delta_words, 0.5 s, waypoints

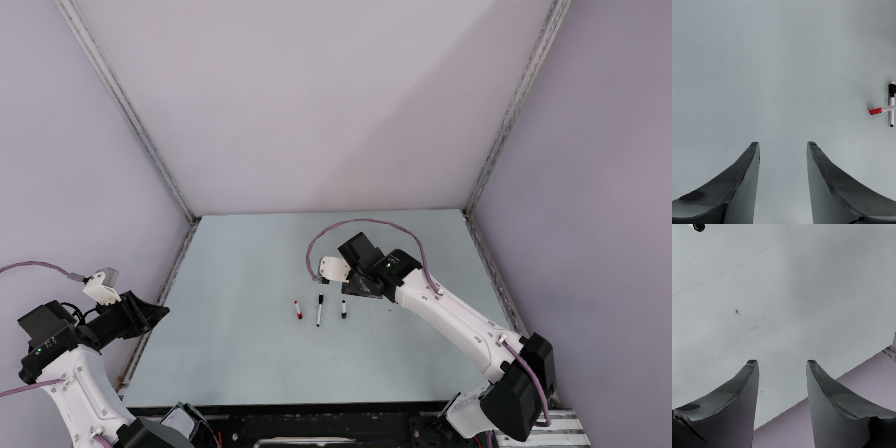R 71 652 394, -15 85 51, 15 -49 86, 36. L -455 633 310, 19 48 86, 93 -37 0, 33. Camera 864, -3 74 68, 100 3 0

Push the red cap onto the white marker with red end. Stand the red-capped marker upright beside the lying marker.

R right 61 up 15 near 22 tipaway 2 cw 28 tipleft 33 open 1 L right 0 tipaway 0 open 1
